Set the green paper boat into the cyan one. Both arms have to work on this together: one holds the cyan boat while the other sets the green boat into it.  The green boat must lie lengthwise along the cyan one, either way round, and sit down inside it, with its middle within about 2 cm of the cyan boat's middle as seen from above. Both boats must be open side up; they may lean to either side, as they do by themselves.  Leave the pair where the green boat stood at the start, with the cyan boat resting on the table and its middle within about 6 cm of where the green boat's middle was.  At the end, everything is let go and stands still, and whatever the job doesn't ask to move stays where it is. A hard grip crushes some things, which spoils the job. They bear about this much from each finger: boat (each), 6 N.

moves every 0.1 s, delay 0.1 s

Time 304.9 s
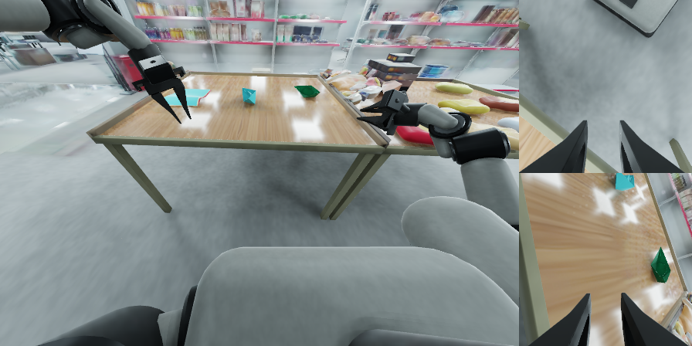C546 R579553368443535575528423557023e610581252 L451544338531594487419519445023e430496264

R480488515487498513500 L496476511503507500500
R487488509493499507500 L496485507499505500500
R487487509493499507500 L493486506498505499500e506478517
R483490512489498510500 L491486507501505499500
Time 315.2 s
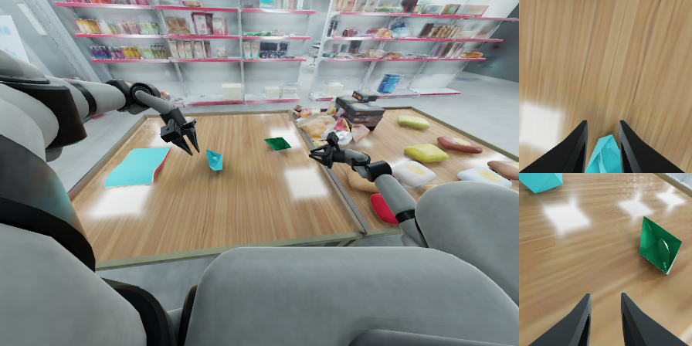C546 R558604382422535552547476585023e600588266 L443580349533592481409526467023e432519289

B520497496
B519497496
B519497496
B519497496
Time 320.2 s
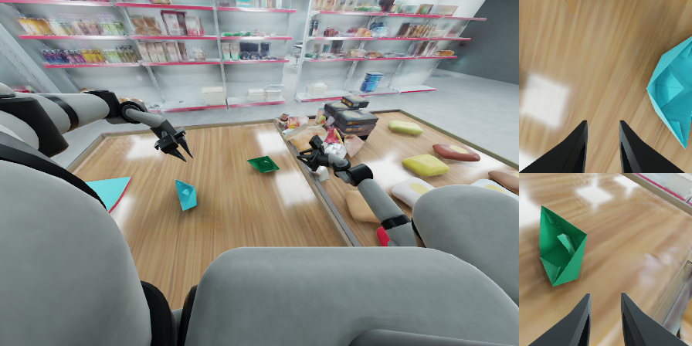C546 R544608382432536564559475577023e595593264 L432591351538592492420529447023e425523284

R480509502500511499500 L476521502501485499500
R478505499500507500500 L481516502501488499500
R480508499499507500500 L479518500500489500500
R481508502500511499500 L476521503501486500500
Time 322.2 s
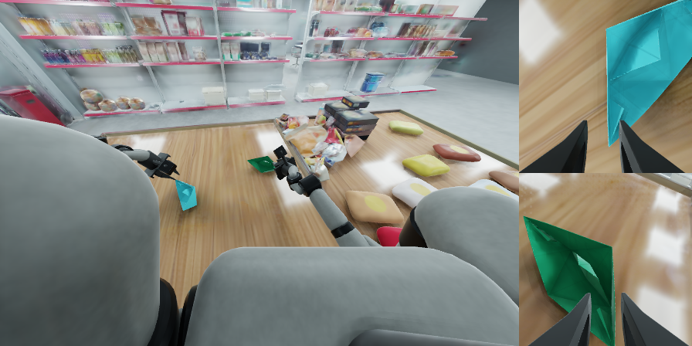C546 R519620384460537584581473551023e574604266 L411617354538591517461533414023e418534279

R502501501
hold
hold
hold
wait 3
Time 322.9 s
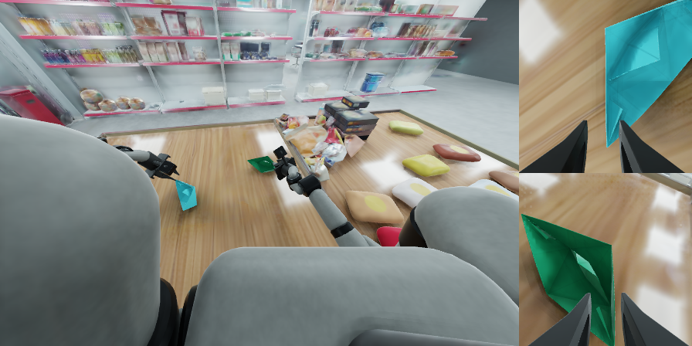C546 R520620384460538584582473551023e573604266 L411618354538591517462533413023e418534279

hold
R501502504 L500503500
R502505507499501500500 L501507501500499501500
R501507512 L502514501
R501506515500500500500 L505517501500500501500
R502505513 L508517501
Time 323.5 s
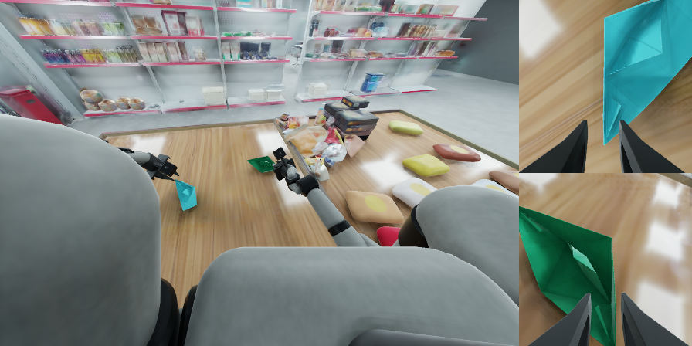C546 R520625387462540583582474550023e572604268 L410620355537591519464533413023e418535279

R499503510 L505512501
R497502509 L505510502
R498502507 L504509502
R498500506 L504508502
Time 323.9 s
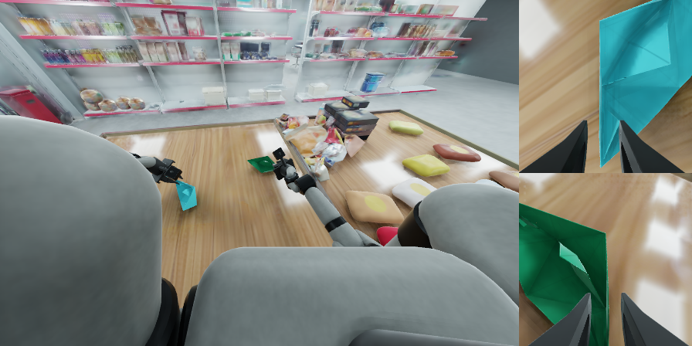C546 R520628391462540583582473550023e570603271 L412625355537591519464533413023e419538281

R499500505 L503507501
R499499504 L502504501
R499499504 L502504501
R499500505 L502505501
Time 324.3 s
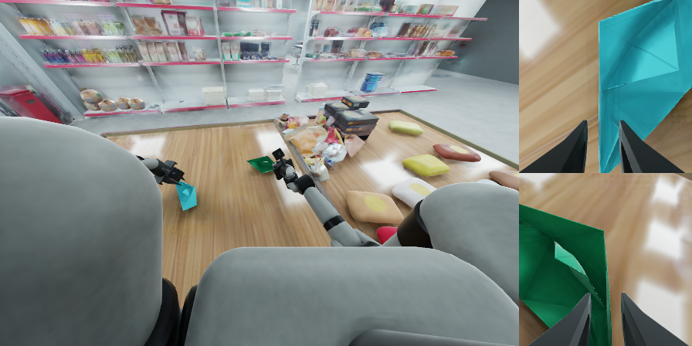C546 R520630392462540583582473550023e569603272 L412628356537591519464533413023e420539282

R498500505 L503506501
R499498504 L503504501
R499496502 L502501500
R500495501
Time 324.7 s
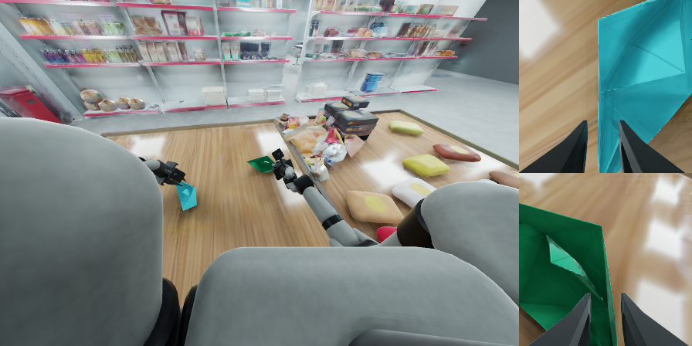C546 R520631393462540583582474550023e568602273 L413629356537591519464533413023e420541283

R499496501
R500497501
R499496501
R500497501
R500498501
hold
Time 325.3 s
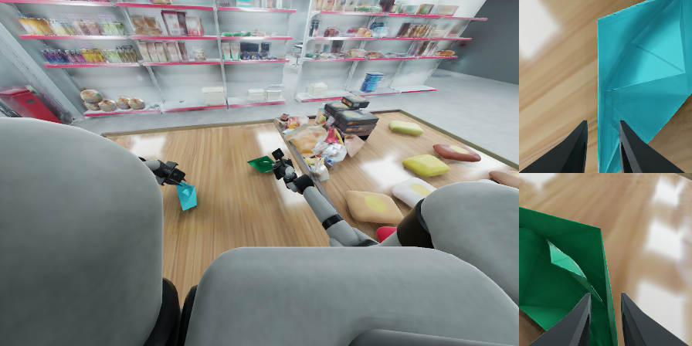C546 R520631393461540583582474551023e568602273 L413629356537591519464532413023e420541283

hold
hold
hold
R500499500500500499482 L500499501500499500482
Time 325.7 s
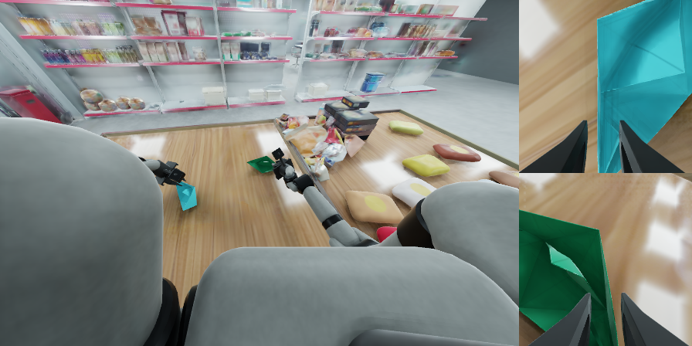C546 R520630394461540583582473551023e568602273 L413630356537591519463532413023e420541283

R500499500500500499482 L500499500500499500482
R500500499500500500493 L501499500500499500494
L501500500500500500505
L499500500500500500505
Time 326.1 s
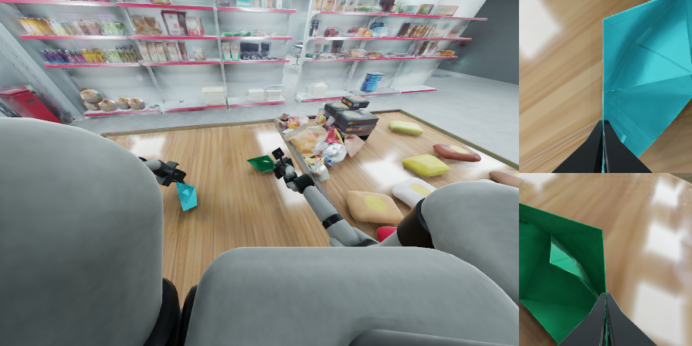C546 R520630394462539583582473551001e568602273 L414630356537591519464533413001e420541283

L500499500500500500505
L498499499500500500505
L500499500500500500505
L501500500499500500505
L500499500500500500505
R500495500 L499497499500500500505
R500490500 L500495500500500500505
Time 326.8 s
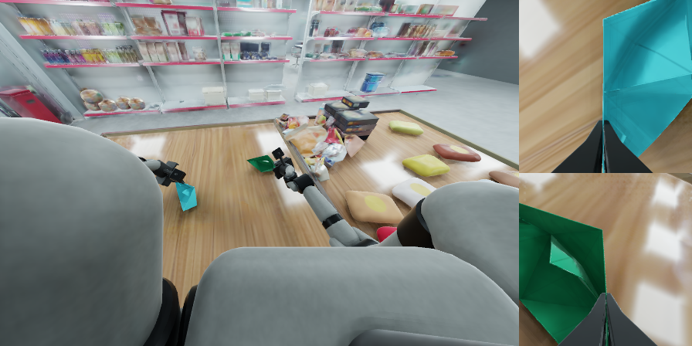C546 R520629394461539584582473550001e568602273 L413630356537591519464533413001e420540282

R500480500 L500489500500500500505
R500474500 L501484500
R500469500 L499482500
R500469500 L498482500
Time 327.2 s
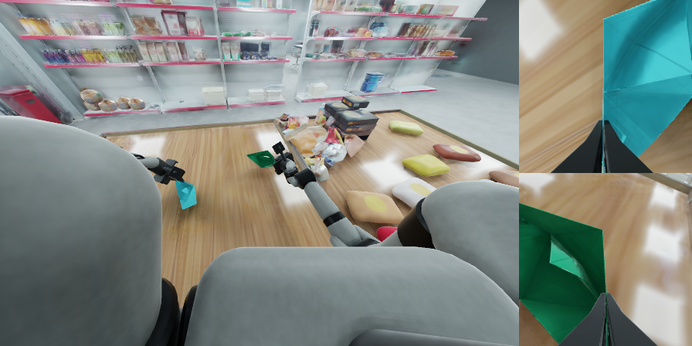C546 R519620394462538584583473549001e569602274 L414625356538591519464534413001e419538281

R500480500 L498488499
R500491500 L499493500
R500498499 L499497499
R500498498 L500497499
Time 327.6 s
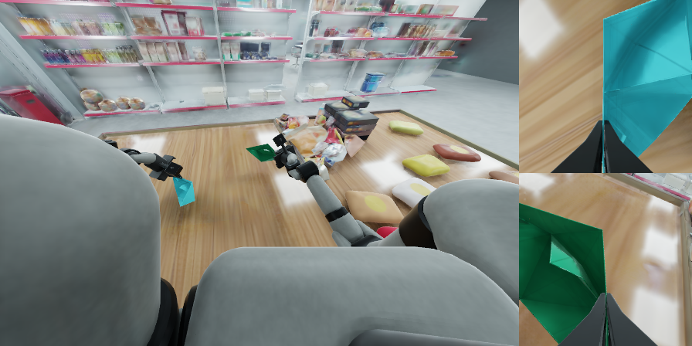C546 R519612394462538584583473549001e570601275 L413621357537591520464534413001e419535280

R500497499 L500498499
hold
hold
hold
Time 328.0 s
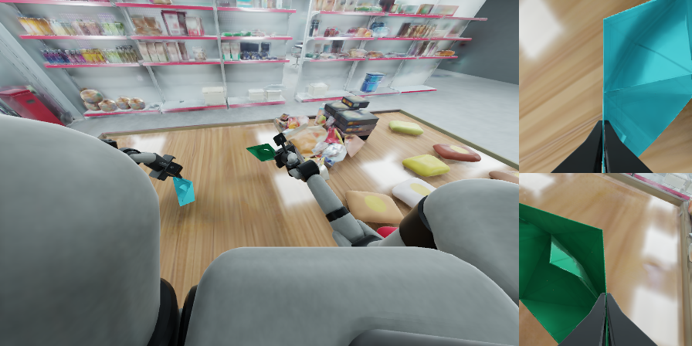C546 R519612394462538584583473550001e570600275 L413621356537591520464534413001e419535280

hold
hold
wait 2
R500497495499500499500 L506500504500498500500
R501494490498500498500 L513501507500496500500
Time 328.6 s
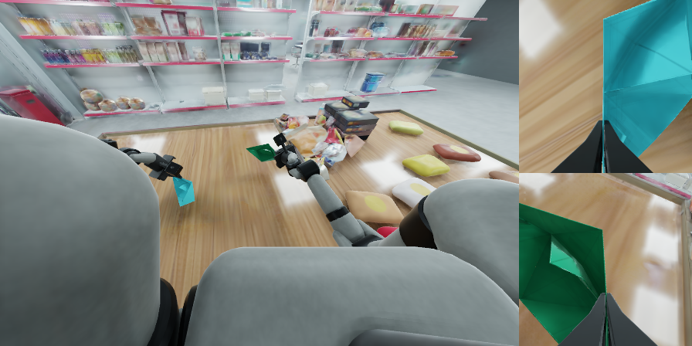C546 R520612394462539584582473550001e571600275 L414621356537591519465533412001e419534280

R501488483498501497500 L525502513500495500500
R503487479498502496500 L531502518501494500500
R502488480499501497500 L529501517501494499500
R504492480498501496500 L531501518502494499500
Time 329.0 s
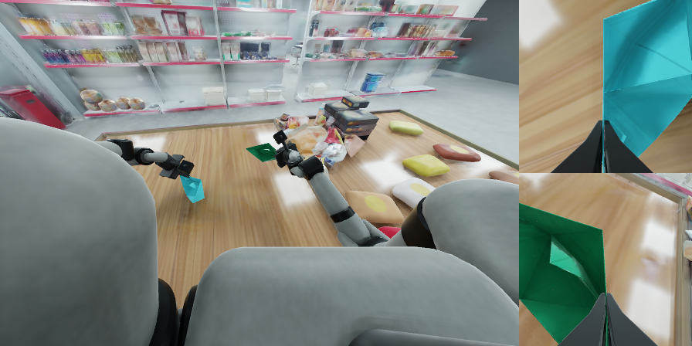C546 R520606388464542583581471550001e574600274 L422623361534592521472531409001e419533279

R505492478497502496500 L532502519502493500500
R503489477498502496500 L536502520502493499500
R503492478498502496500 L537500521502493499500
R504497477497502496500 L537499520502493499500
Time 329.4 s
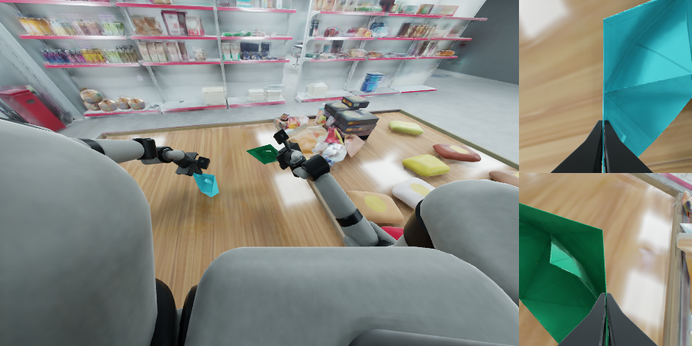C546 R521601379468547582581468550001e577600271 L434625367531592525482532407001e421532281

R505498478498502495500 L536499519502494499500
R504499479498502495500 L536498520502494499500
R505500479498503495500 L537498520501493500500
R506500480498503496500 L538498519501493499500
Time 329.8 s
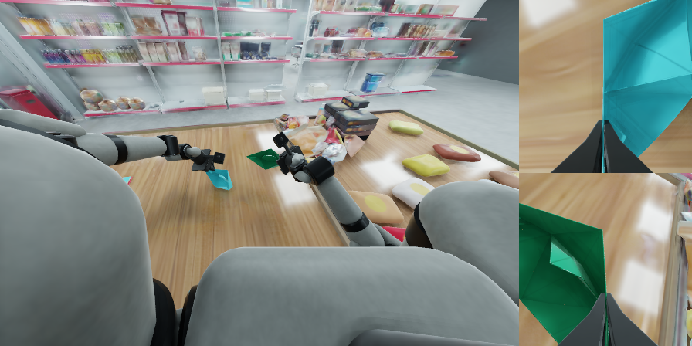C546 R522600370472552581579465550001e580599269 L446625374528592529493532406001e425533286

R505502483499502497500 L539498519502493499500
R505503487499502497500 L537499519502493499500
R504504488499502497500e506497496 L537498519502494499500
R503502494e506497497 L538497520502493499500
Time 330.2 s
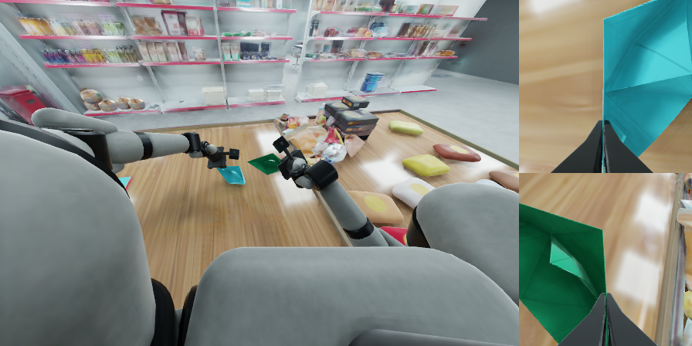C546 R523601364476555580579463549001e581600267 L459626381524592532503532405001e430535291

R502504497 L538498520502493500500
R501504499 L536499520502493500500e519514515
R501507500 L536500520502493499500e520516515
R499510500 L535505517501493499500
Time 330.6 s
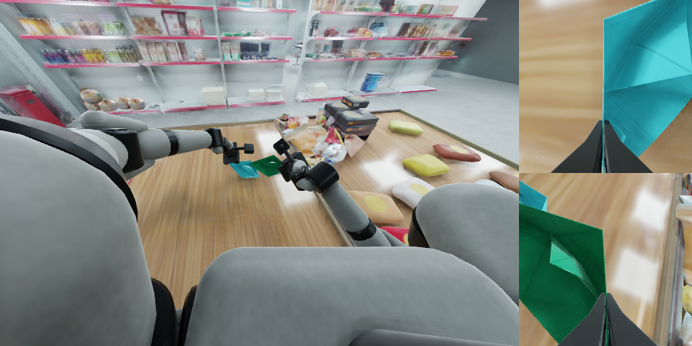C546 R524602363477556580579462549001e583599266 L473625389521591536514534407001e438538297

R500511499 L531507514501494500500
R499514500500500499500 L530506514501494500500
R499516502500500498500 L527504516502494500500
R500516501 L525503514502495499500
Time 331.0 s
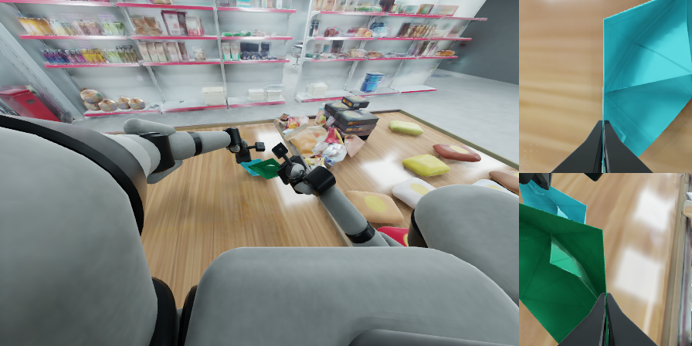C546 R523607362476557579578463550001e583600265 L485627394517591537522533408001e447544303

R497514501501500497500 L518504508501497499500
R496513502501500496500 L509503506
R495512502500500497500 L505501506502498501500
R497504505501500498500 L503500505
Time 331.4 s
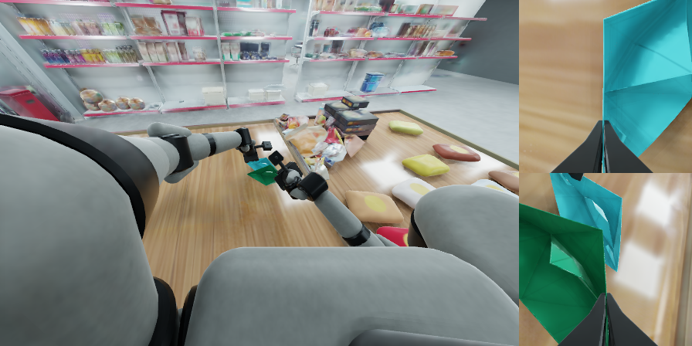C546 R522615362478560577576461552001e583600264 L491629396517591538525533409001e454546305

R497502504 L504500504
R497499504e493503499 L503499504
R496499503502500499500e492504499 L500499504
R494501502 L499499503
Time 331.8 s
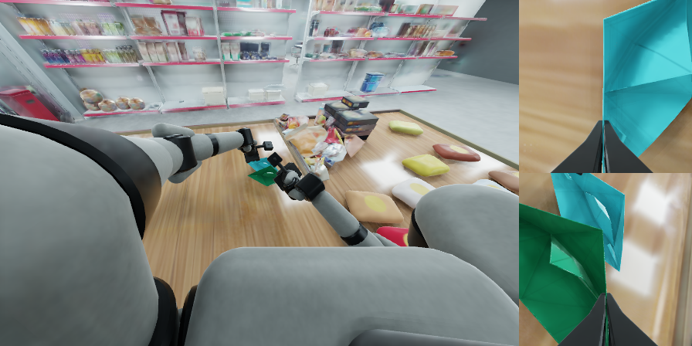C546 R522617363480559578575458551001e582600265 L493629397516591539526534409001e455547306

R495506500499500499500 L499499503
R496504501 L500499503
R495503502500500499500 L500499503
R497500502 L500499502
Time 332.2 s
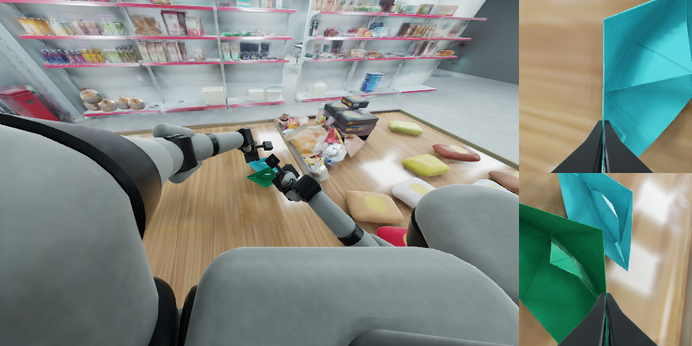C546 R520619363480561577574458552001e581601265 L492629397516591539526534410001e455547306

R499498502
R500496502
R500496502
R500496502
R500497502
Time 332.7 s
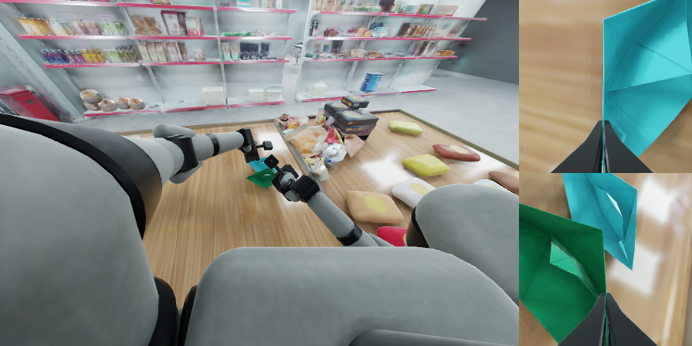C546 R520620363481561577574457553001e580601265 L492629398516591540526535410001e455547306

R500497501
hold
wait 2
R499499504
R498499507
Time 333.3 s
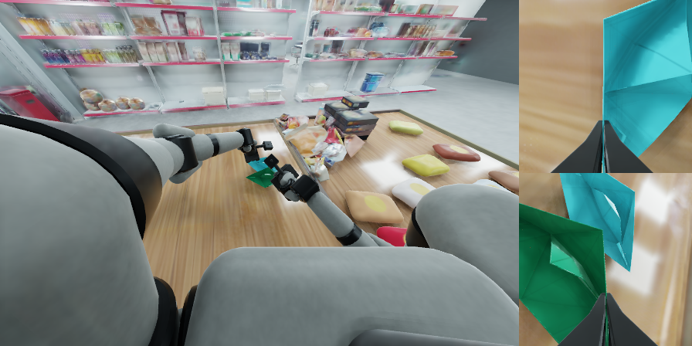C546 R520619363481561577574457552001e579601266 L492629398516591540526535410001e455547306

R497497516499501500500
R495496522499502500500
R494494525498503501500
R494493525498503502500
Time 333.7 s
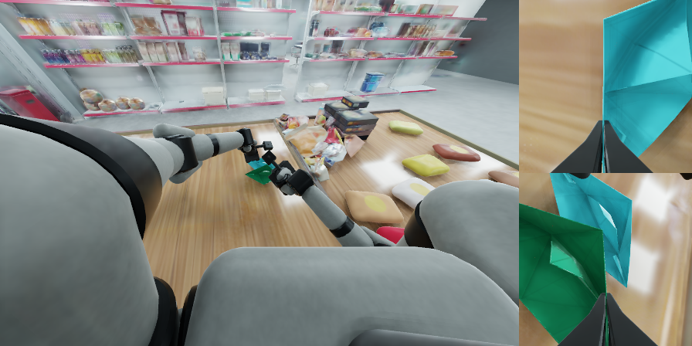C546 R518619369483562576574457551001e576600271 L492629398516591540526535410001e455547306

R495494523498502503500
R495497519499501504500
R497499511
R496503509502498505500
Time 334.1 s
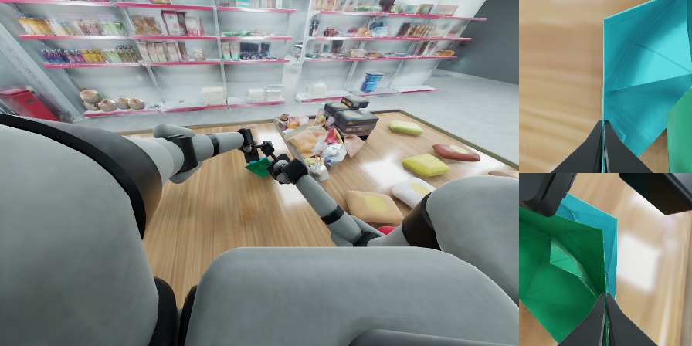C546 R517618378484563576577460549001e571599276 L492629398516591540526535410001e455547306

R497505510504497507500
R501506508503498506500
R499510503501498505500
R499509503502498505500
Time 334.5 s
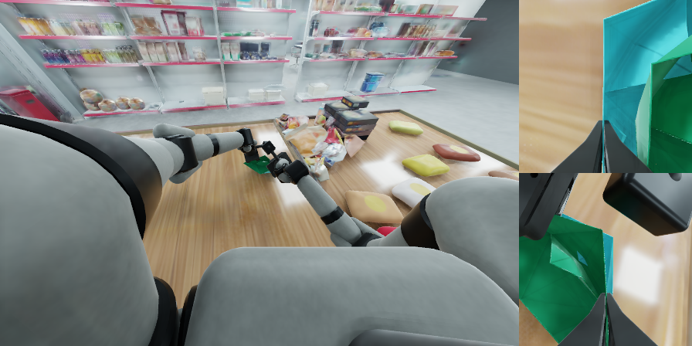C546 R515618382477557579579463549001e570600276 L492629398516591540526535410001e455547306

R501508503502498505500
R501508502502498505500
R501506502502498504500
R501506502502498503500
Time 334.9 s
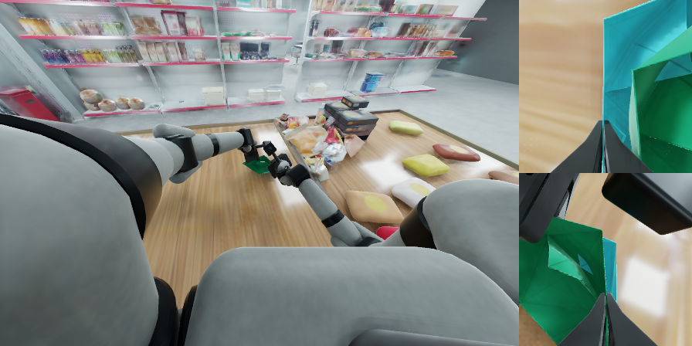C546 R515620384472552581580466550001e570601274 L492629398516590540526535410001e455547306

R501506503502498503500
R501505501
R502503499
R501502499
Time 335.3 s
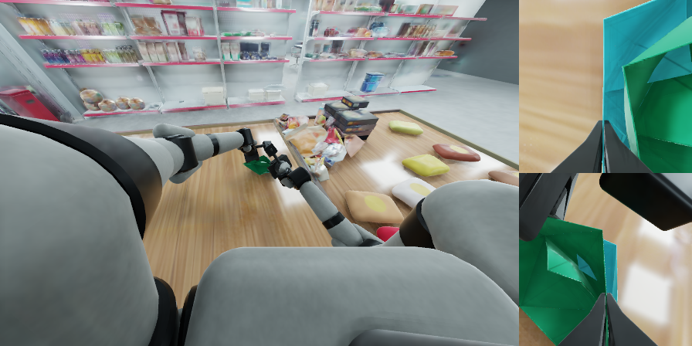C546 R515621385470550581580466550001e571601273 L492629398516590540526535410001e455547306

R501502499e498502496
R501502499
R502503499
hold
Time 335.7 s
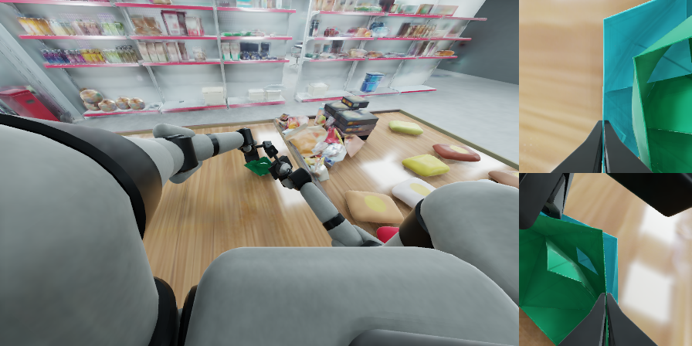C546 R516623384469551581579467551001e570602272 L492629398516590540526535410001e455547306

hold
hold
hold
hold
hold
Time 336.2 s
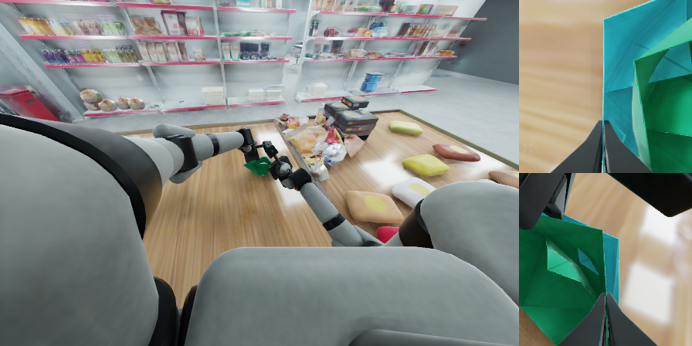C546 R516623384469550581579467551001e570602272 L492629398516590540526535410001e455547306

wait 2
R500499500500500500510
R500499500500500500510
R500499500500500500506
hold
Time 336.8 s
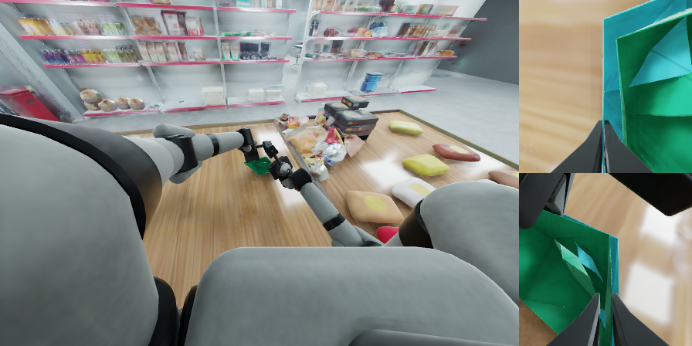C546 R516623384469550581579467551009e570602272 L492629398516590540526535410001e455547306

hold
hold
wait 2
R500496498
R500492496
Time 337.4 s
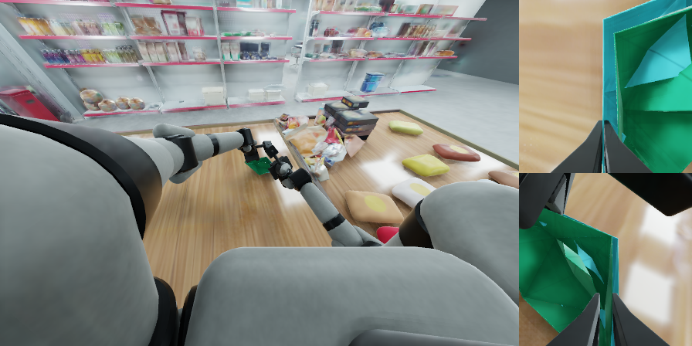C546 R516622384469550581579467551009e571602272 L492629398516590540526535410001e455547306

R500485491
R501482485
R508480478
R513481472
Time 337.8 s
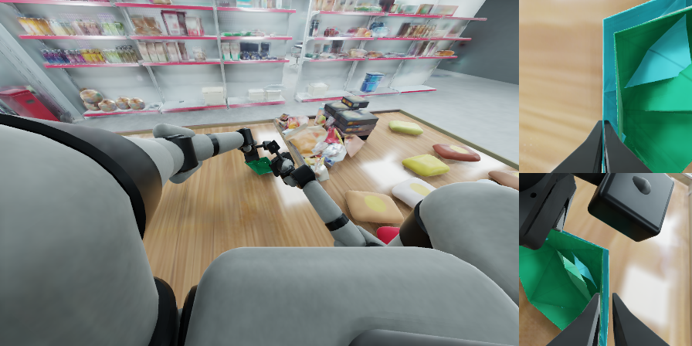C546 R517614381469548582580467550009e572602270 L492629398516590540526535410001e455547306

R514487475
R512492481
R508499490
R502503495
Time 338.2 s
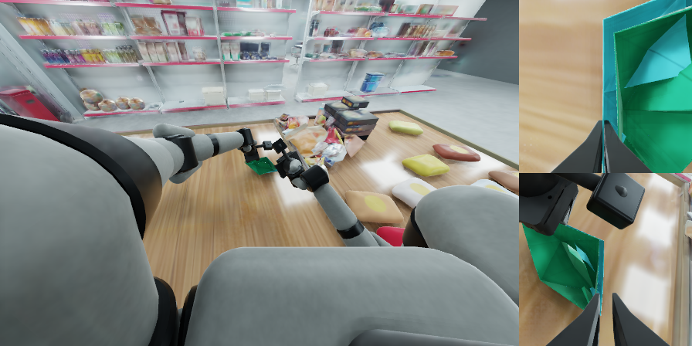C546 R521607373469548582580467550009e578602266 L492629398516590540526535410001e455547306

R500504498
R500504498
R500504498
R500504498
R500503498
